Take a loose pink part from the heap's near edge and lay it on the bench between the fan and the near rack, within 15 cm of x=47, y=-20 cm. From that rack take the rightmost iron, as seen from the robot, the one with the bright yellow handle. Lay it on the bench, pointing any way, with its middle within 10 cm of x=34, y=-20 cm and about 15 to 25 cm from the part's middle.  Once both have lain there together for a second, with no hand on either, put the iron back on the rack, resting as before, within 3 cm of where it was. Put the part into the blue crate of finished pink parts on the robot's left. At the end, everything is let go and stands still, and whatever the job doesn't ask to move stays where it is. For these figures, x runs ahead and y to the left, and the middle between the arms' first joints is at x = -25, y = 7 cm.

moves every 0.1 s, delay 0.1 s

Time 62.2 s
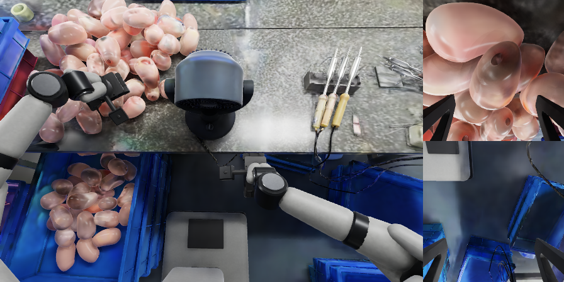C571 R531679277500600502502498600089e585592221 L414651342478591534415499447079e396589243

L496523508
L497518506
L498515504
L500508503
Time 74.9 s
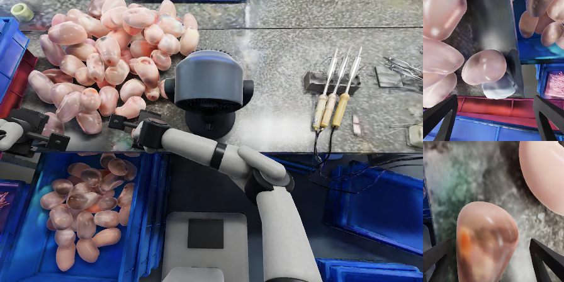C571 R437669316456585528521480596079e529613263 L371640303469591526472517406075e385569203

R498507497
R498504497499499500460
R499504497499499500460
R500503498499500499471
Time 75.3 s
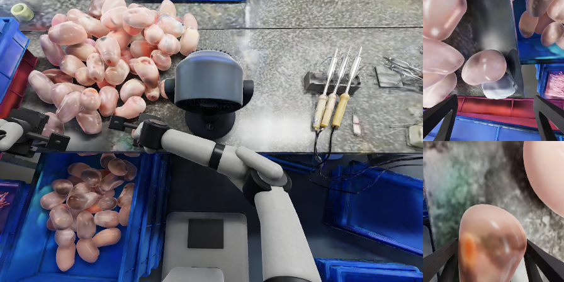C571 R437671316456585527520481596064e528614263 L371640303469591526472517406075e385569203

R500503498499500499477
R500503498499500500478
R500503498499500500478
R501503498499500500478
R501498494
R503492491
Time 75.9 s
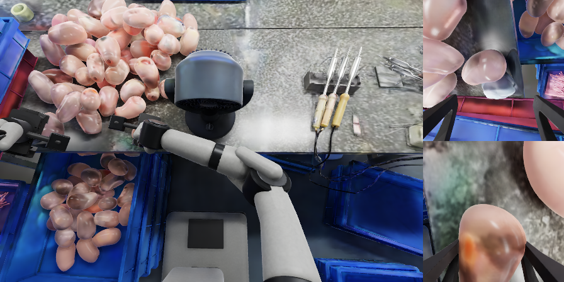C571 R437671316456585527520480596057e528614262 L371640303469591526472517406075e385569203

R503484487
R504478488
R503477491
R503479497
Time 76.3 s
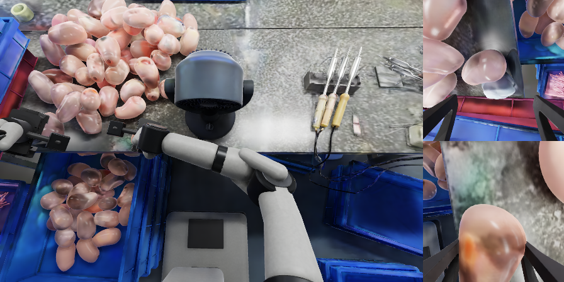C571 R438668310456586524519483597057e531614262 L371640303469591526472517406075e385569203

R502487500
R501491502
R500492503
R500492502
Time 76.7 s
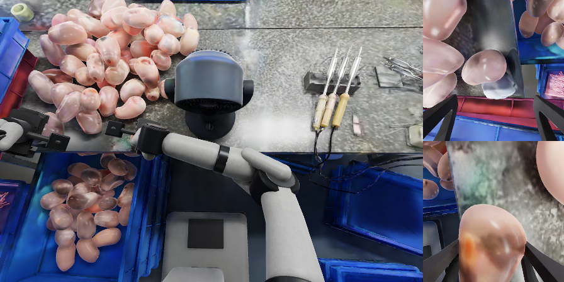C571 R438665309456586525520482596057e532614262 L371640303469591526472517406075e385569203

R500492503
R500492502
R499494502
R500497501
hold
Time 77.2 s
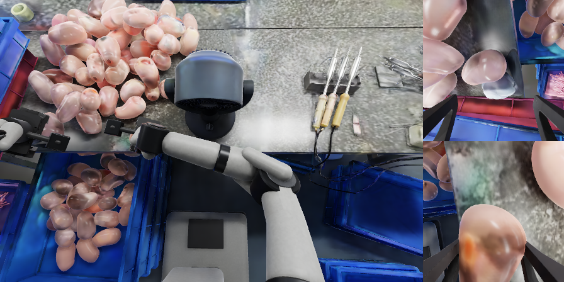C571 R438664309456586526520481596057e532613262 L371640303469591526472517406075e385569203

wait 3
R508499495500499499490
R517498489
R527500485500498498490
R532502483500497498490
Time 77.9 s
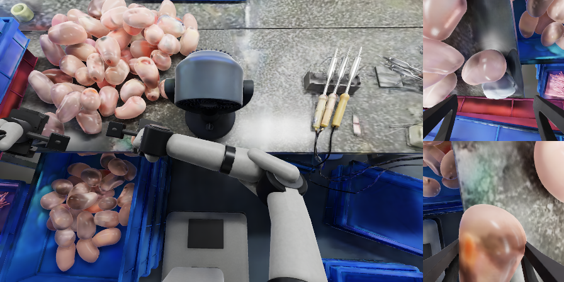C571 R442662306455586525518481596057e537612261 L371640303469591526472517406075e385569203

R533503483499497497490
R533503482499498498490
R533502482499498498490
R535503481499497498490
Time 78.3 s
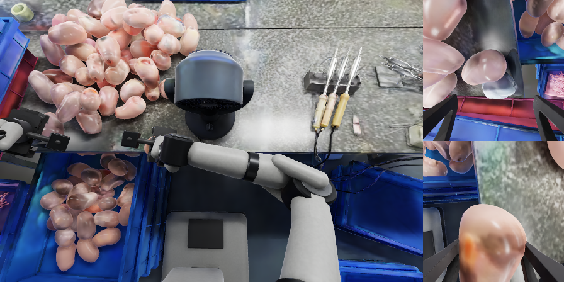C571 R454661299456587524514481597057e549610258 L371640303469591526472517406075e385569203

R526503489
R525502491
R529501489498499500490
R536501488
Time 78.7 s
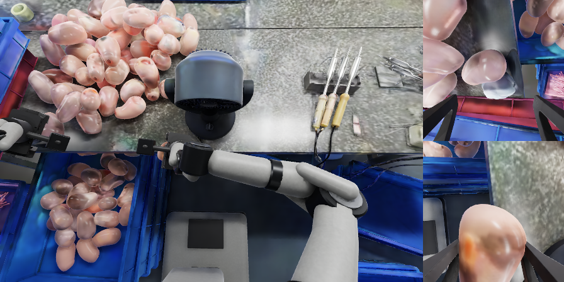C571 R464661295457587523512480597057e559607253 L371640303469591526472517406075e385569203

R527503493
R526503495499501499490
R530501496498502500490
R539501498498503500490
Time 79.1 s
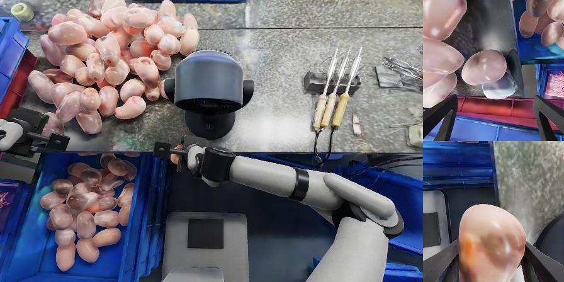C571 R477660292457588522513482597057e569601245 L371640303469591526472517406075e385569203

R528503499
R526502501499503500490
R529500502499503502490e515479478
R538501504499504501490e517475472
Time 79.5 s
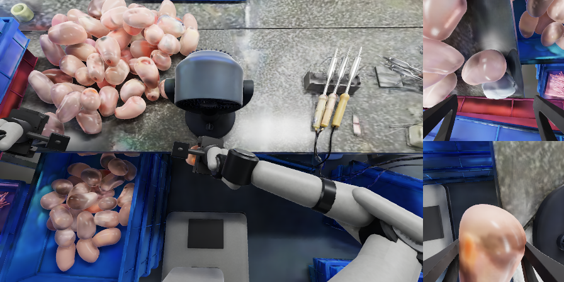C571 R489660291457588523517483597057e577596237 L371640303469591526472517406075e385569203

R530501503499504500490
R528503502498504500490
R531502502498503501490
R539502503498504501490
